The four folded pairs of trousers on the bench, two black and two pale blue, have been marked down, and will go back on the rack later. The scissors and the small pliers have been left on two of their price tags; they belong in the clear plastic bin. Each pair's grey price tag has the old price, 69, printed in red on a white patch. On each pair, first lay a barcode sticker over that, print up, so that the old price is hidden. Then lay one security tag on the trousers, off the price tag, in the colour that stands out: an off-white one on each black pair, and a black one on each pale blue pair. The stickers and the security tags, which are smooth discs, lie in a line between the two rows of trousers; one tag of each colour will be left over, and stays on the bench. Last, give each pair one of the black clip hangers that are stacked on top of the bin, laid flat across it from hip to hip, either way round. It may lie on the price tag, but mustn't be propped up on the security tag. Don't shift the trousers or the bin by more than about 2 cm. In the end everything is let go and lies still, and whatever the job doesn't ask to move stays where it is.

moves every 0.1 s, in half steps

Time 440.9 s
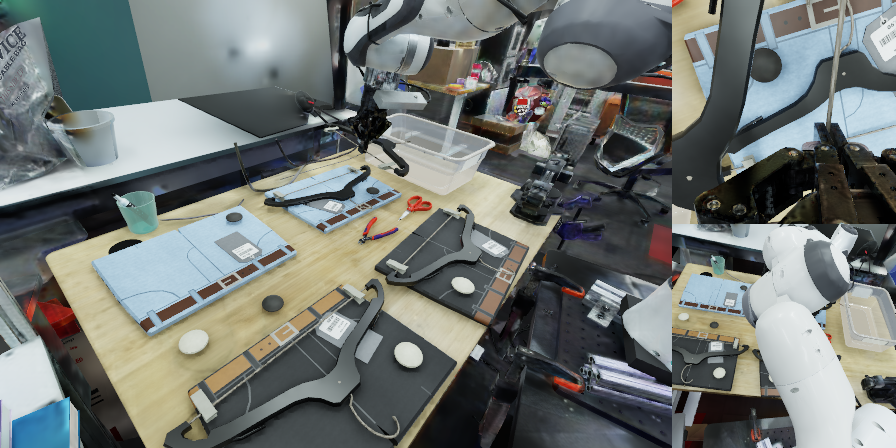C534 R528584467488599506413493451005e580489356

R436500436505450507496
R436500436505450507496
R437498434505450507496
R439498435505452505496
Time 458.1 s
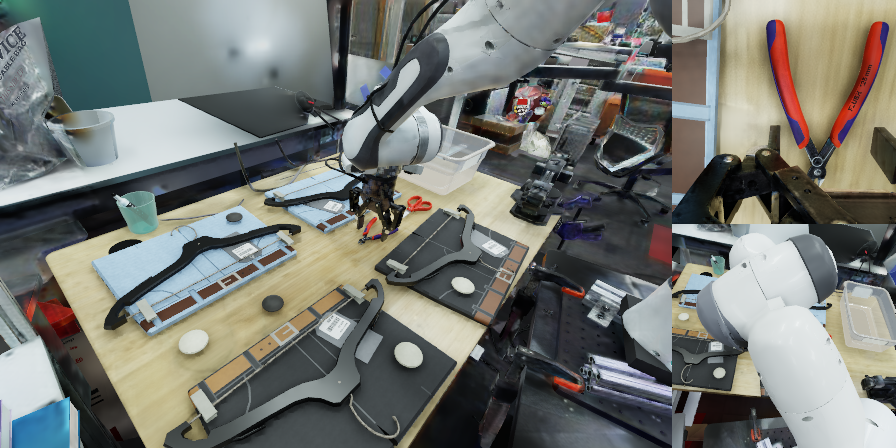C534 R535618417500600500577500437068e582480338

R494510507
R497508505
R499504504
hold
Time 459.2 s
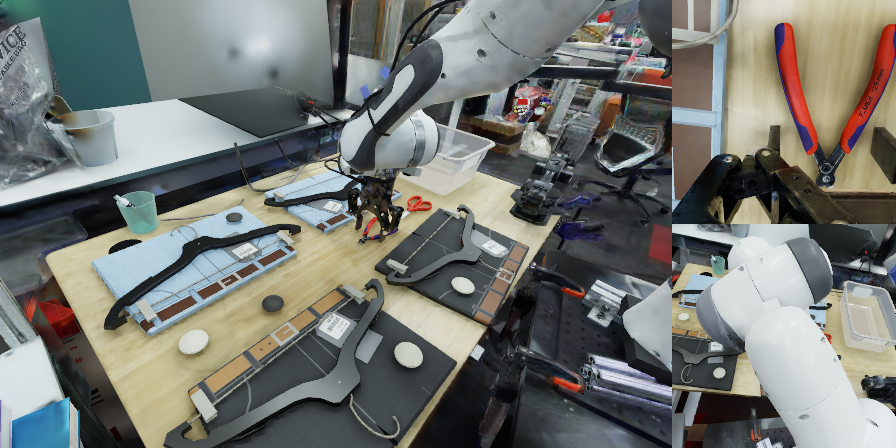C534 R535620418500600500577500436068e581482338

hold
R501498496
R501498496
R501498496500500500460
R501498496500500500460
R501498496500500500460
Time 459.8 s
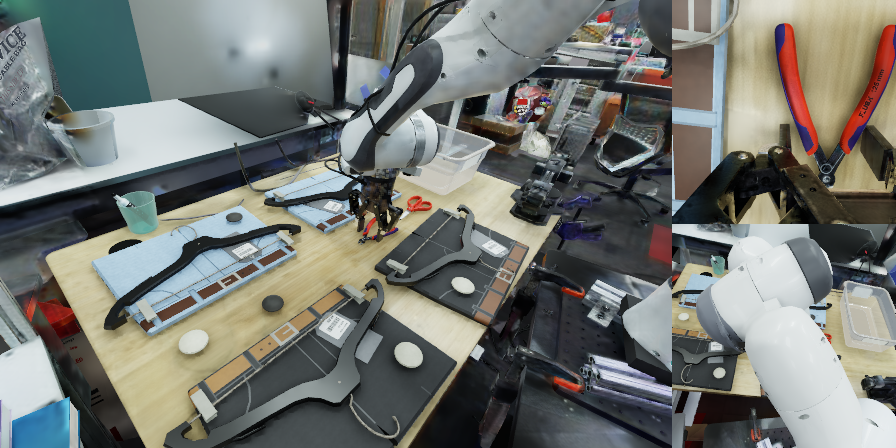C534 R535620418500600500577500436050e581482338

R501498496500500500460
R501498496500500500460
R503500497500500498466
R503502497500500498469
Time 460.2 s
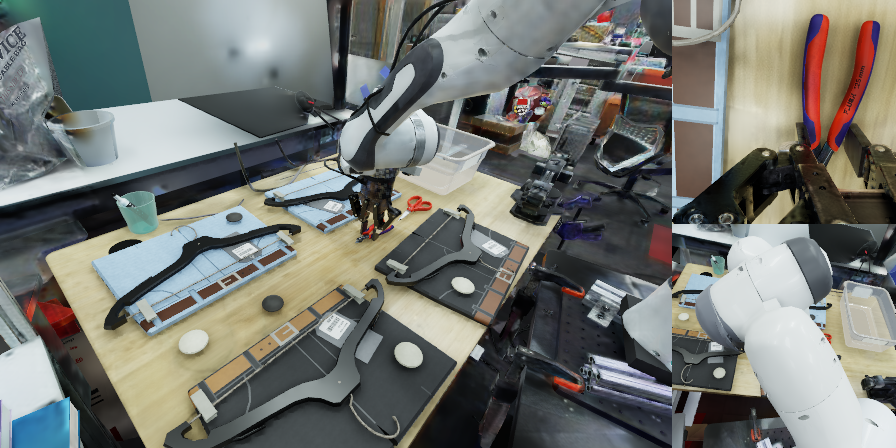C534 R534619418500600501577501436032e581481337

R503500497500500498469
R504500499500500500469
R504500499
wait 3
R504474501
R505446505
R511422517500502500490
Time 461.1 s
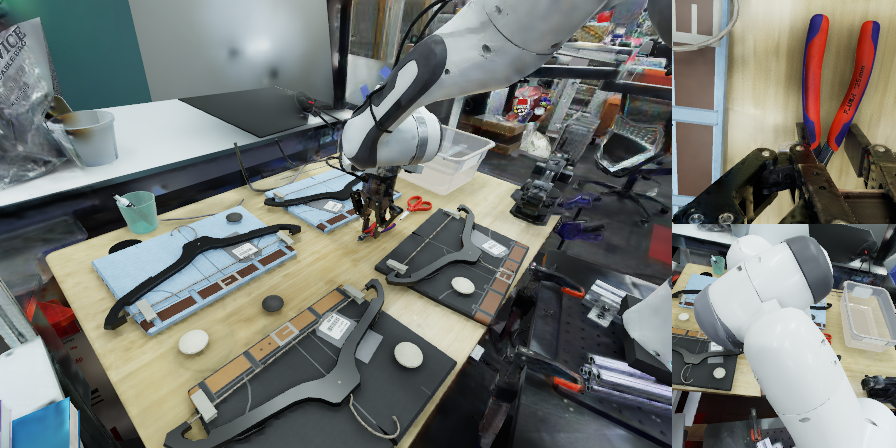C534 R536617418500600502577501436032e582480337

R515406524498504500490
R525410536496512499490
R535418547496518499490
R541432556497522497490
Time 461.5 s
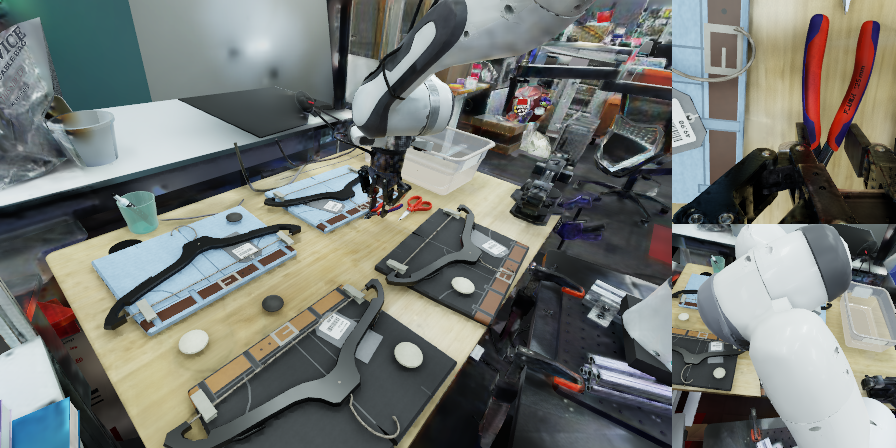C534 R540605425499600501574502433032e586474337

R544442561498522498490
R543450565498522498490
R542452569498524498490
R541450571498524498490
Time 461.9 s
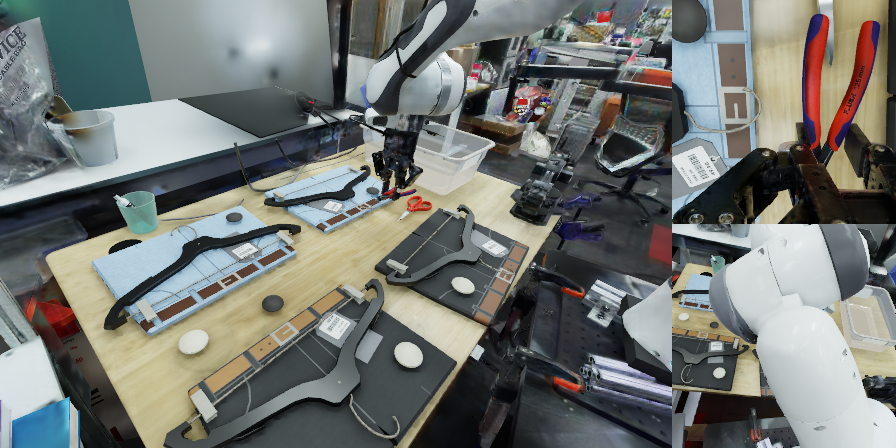C534 R547598434499600501567501426032e588471341

R539448572498524498490
R534446575498524500490
R530444576498524500490
R529444578498524498490
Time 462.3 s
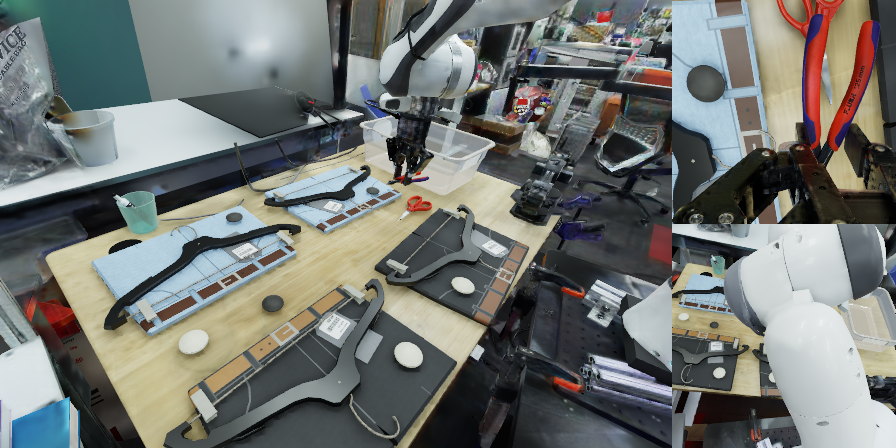C534 R555592444499600501558501418032e590470345

R531442579498522498490
R531444579498522498490
R531444581498524498490
R533444581498524498490
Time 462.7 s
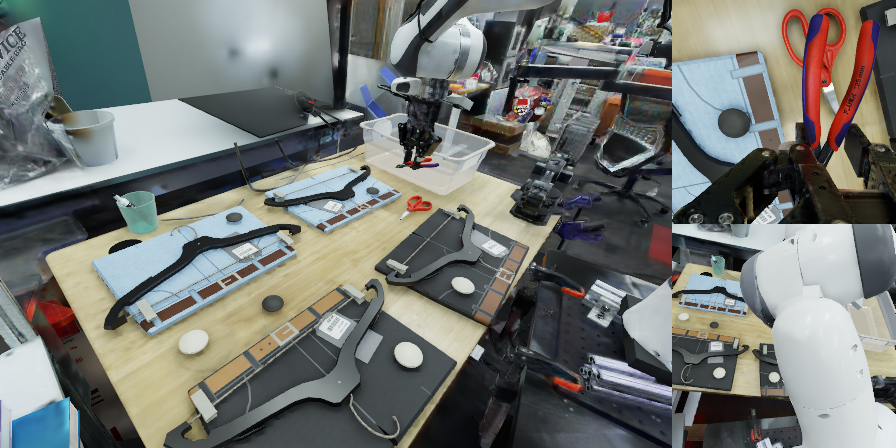C534 R562585455499600500549501413032e591469351

R534446584499524496490
R534448584501522496490
R536452586501522496490
R537456588499524494490
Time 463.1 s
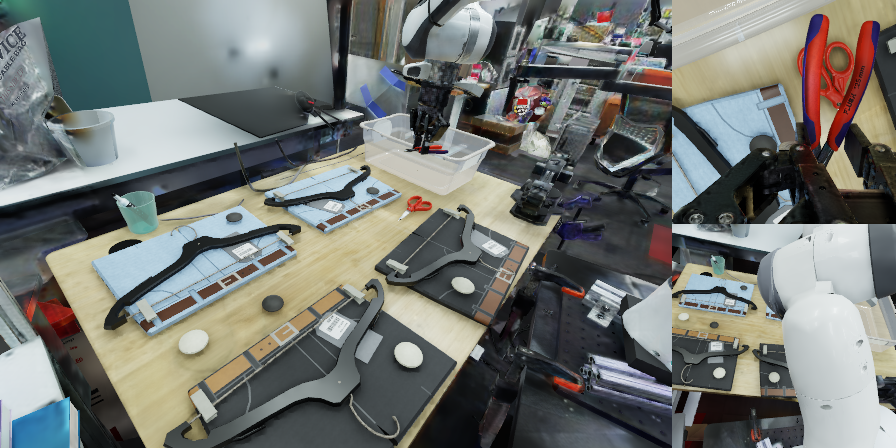C534 R569578466497600500539501408032e593469357

R539460589499524494490
R542464594500524492490
R544470596500522490490
R544478596500522490490
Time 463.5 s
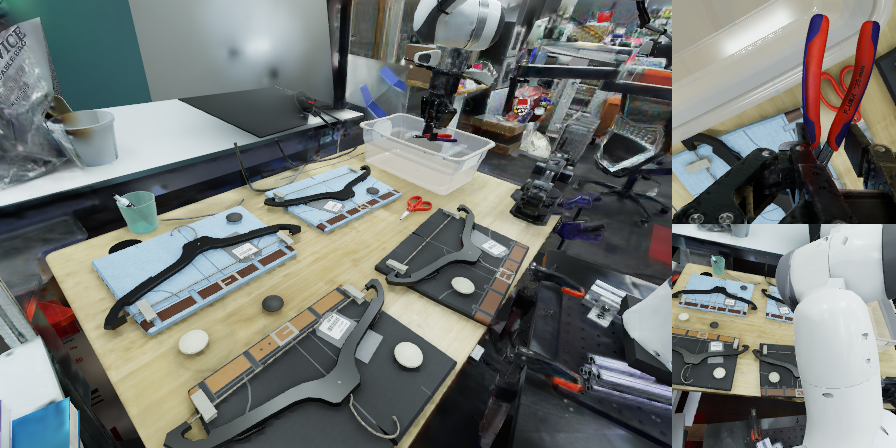C534 R576573477496600500528501404032e595470364

R543486598500522490490
R542496598500524490490
R540506597500524490490
R534524594500522492490
